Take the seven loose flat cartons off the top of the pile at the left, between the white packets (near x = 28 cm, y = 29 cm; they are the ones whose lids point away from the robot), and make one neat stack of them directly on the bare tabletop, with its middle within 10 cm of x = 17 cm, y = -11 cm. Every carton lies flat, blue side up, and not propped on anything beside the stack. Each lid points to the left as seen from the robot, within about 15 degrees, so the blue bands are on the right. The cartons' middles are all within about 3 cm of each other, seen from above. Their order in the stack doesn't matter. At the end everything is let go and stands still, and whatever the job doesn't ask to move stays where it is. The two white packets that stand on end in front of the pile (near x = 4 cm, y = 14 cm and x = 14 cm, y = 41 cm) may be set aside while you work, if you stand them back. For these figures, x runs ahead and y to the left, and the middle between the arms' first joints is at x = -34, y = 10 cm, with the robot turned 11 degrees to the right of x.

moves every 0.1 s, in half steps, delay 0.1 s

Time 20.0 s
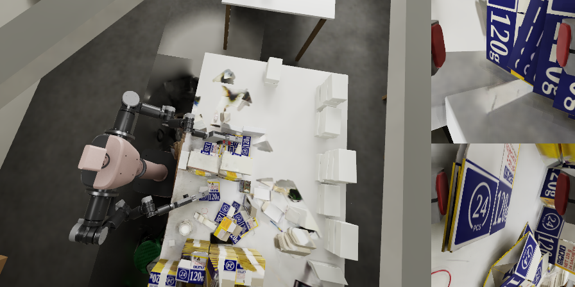C577 R484865233574561528557421520100e357834199 L545843334581559497441581501103e418814364

R450504480493500516500 L472512498
R457500484493500513500e522498482 L470512500
R464500486496500513500e525496479 L470512500
R476502488496500510500 L473502499
R487500493497500506500 L477492498
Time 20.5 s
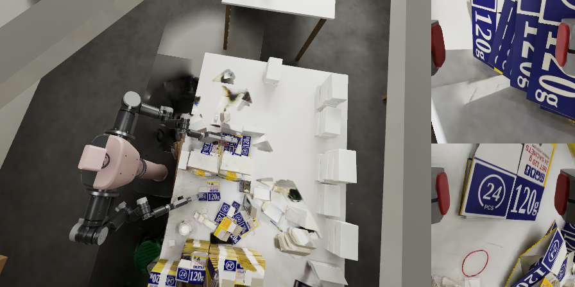C577 R472866229565572524568431525100e361833197 L537846334580559497441581501103e413819365

R494500497 L479480499500500497500
L477472501
Re505502480 L459478500500500494490
Re506502479 L441482499500500492490
L415500500500500492489
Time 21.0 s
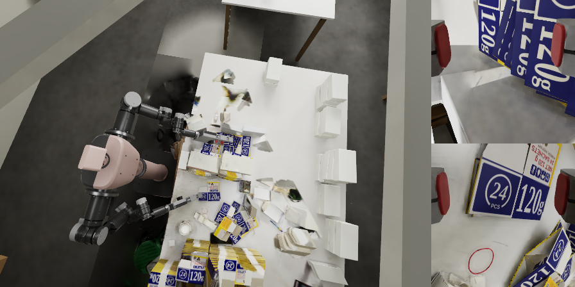C577 R471866229563574524569432525100e363832196 L528840334583556497444583501094e408823366

L400512499500502489490
L391522499501502490489
L388524502501502490491
L397530499500502489494
L402540499500502489500e370520548
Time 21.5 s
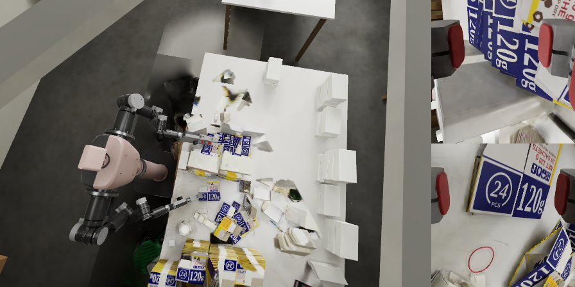C577 R471867228563574524569432525100e363832195 L501843334588547496453588501068e384834374

L414548499501502490500e373508554
L424558500501502490500
L442558498501502490500
L449562496501502493500
L466554498
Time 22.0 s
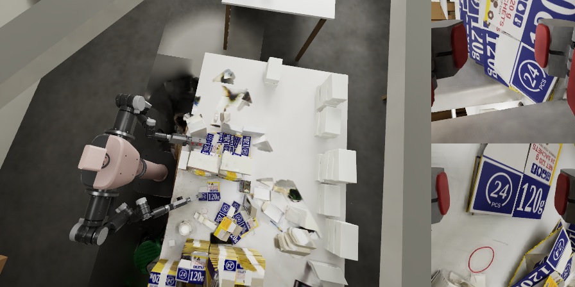C577 R471867228563574524569432525100e363833195 L482856334593537495463593500066e356835387

L480546501503500497500
L490530499e476494499
L493520499
L496510502
hold
